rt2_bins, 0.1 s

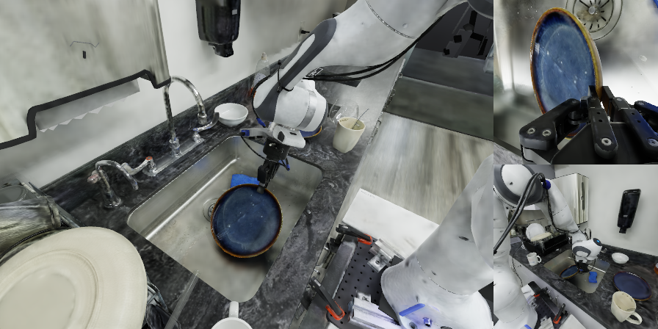R 461 -18 -17, -1 43 -90, 9 -90 -43, 13. Camera 206 450 533, 43 -63 -65, -80 -60 5

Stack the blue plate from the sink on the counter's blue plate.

0 128 128 128 128 129 129 254
